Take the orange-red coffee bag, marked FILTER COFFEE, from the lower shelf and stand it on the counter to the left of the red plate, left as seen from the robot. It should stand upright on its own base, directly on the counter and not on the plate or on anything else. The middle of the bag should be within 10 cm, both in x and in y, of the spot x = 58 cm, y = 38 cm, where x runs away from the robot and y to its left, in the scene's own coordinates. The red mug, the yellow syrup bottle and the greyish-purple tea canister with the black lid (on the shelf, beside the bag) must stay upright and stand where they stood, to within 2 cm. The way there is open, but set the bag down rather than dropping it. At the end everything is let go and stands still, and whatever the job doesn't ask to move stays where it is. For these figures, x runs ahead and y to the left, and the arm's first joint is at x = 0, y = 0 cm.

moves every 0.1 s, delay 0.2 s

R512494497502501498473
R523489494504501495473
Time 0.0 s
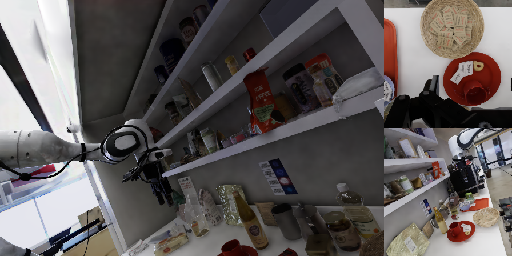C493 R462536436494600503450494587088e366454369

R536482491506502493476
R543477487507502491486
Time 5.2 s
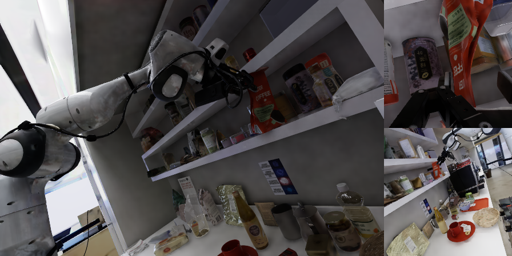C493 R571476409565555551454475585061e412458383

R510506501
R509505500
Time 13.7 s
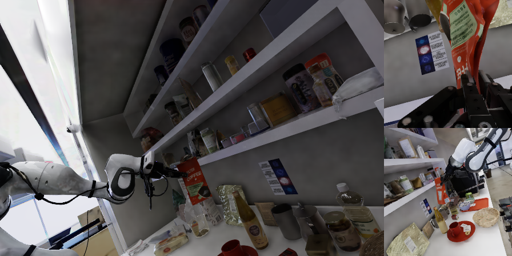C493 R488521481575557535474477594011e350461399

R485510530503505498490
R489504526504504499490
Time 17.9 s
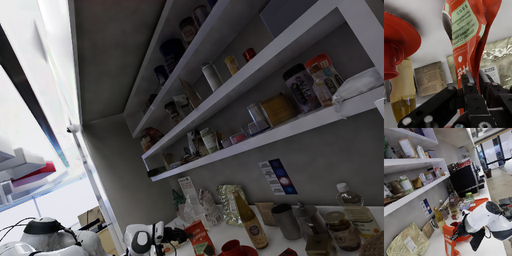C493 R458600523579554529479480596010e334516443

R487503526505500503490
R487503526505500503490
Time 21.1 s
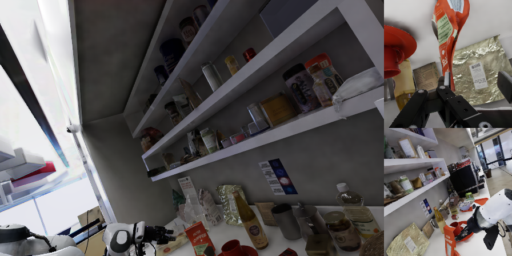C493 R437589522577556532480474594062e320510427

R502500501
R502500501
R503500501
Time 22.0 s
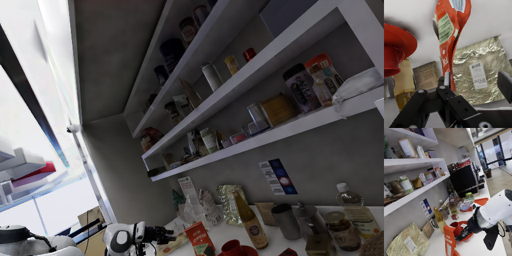C493 R437589522577555531479476595062e320510427

hold
hold
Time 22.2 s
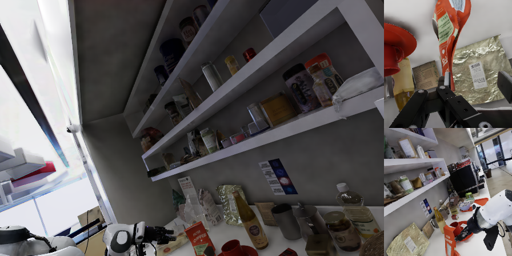C493 R437589523577555531479476595062e319511427

hold
hold
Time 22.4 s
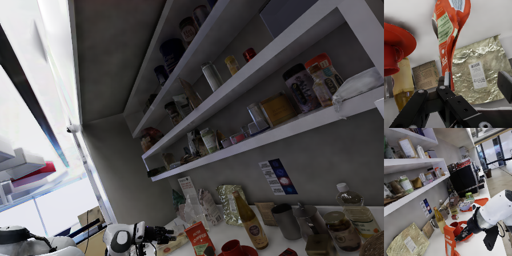C493 R438589523577555532479476595062e319511427

hold
hold
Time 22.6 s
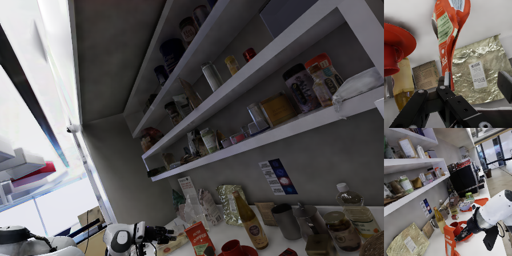C493 R438589523577555531479476595062e320511427

hold
hold
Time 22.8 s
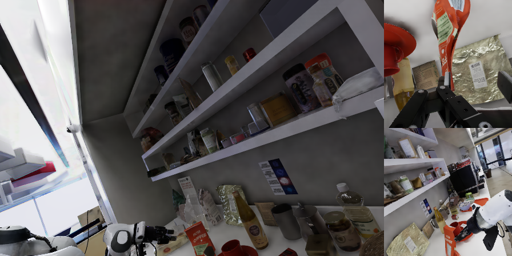C493 R438589523577555531479475595062e320511427

hold
hold
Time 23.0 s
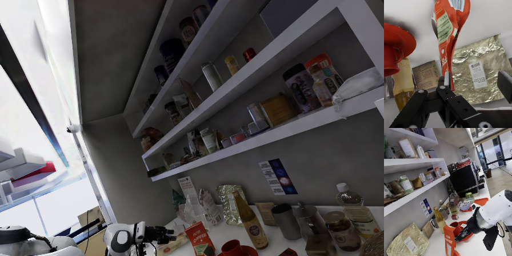C493 R438589523577555531479475595062e320511427

hold
hold
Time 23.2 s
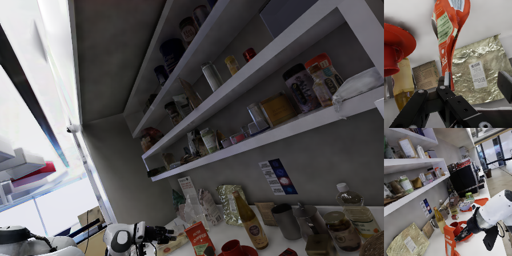C493 R438589523577555531479475595062e320511427

hold
hold
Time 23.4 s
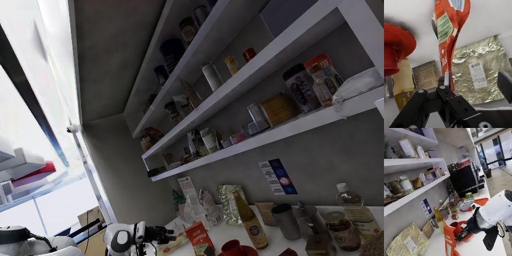C493 R438589523577555531479475595062e320511427

done
